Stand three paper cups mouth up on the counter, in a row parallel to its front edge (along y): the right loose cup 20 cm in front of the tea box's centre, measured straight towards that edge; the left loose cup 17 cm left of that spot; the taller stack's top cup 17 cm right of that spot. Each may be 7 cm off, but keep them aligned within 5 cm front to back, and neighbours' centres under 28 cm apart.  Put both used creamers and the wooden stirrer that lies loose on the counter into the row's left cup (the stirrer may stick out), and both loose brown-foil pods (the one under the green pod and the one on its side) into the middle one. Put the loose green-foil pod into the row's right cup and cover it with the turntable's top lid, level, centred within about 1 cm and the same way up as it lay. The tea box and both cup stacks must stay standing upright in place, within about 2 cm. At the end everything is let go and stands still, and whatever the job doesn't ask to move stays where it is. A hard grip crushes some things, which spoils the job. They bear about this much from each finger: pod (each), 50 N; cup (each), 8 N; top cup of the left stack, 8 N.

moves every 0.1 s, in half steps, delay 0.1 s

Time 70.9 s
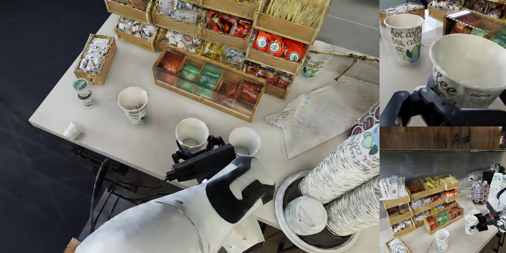C562 R497688341466531589593496537077e469574229

R491520573496520495500
R491522573496520495500
R490522559496516495500
R493534540495512497500
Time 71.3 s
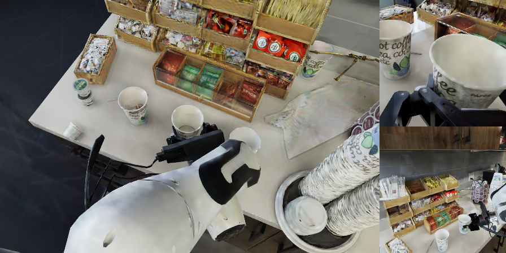C562 R494689353474531591595493529077e470575233

R500542525495510497500
R504542514495508497500
R505542507495508497500
R502540504494506499500
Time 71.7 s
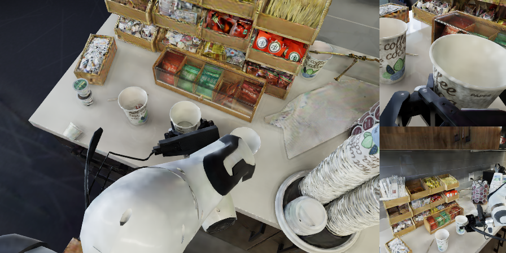C562 R494692355476531592596493528077e473576237

R503536502494506499500
R502532501494504499500
R503526499495504497500
R503526499495504497500
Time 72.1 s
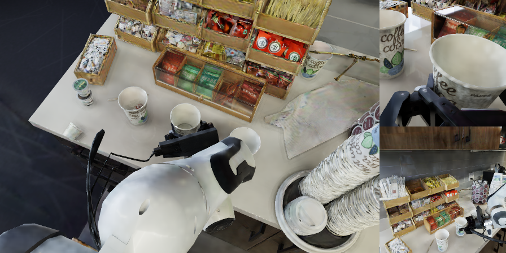C562 R494696356476531592596493527077e476578239

R504528498495506497500
R505524498496506500500
R505520498496506500500
R505514498497504498500
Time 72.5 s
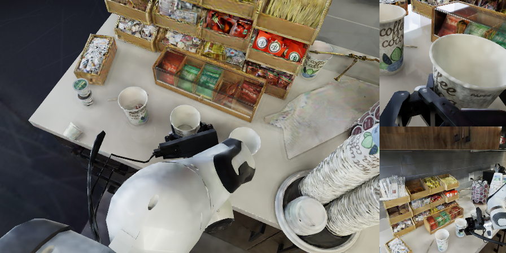C562 R494698356476531592596493527077e478579240

R504510498497504498500
R504508498497504498500
R502508497497504498500
R502508497497504498500
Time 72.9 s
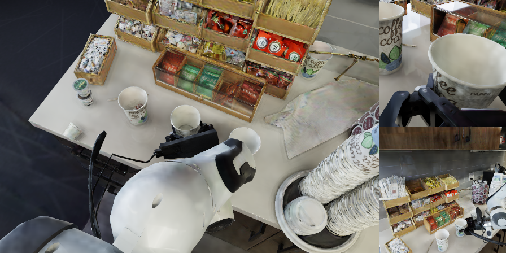C562 R494699356477531592596493527077e478579241

R498508496
R498506496
R498504496
hold
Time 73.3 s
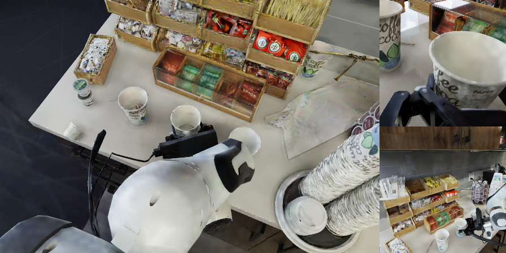C562 R494700356478533592596493526077e478579241

hold
R501500498500500500510
R499498497500500500510
R499498497500500500507
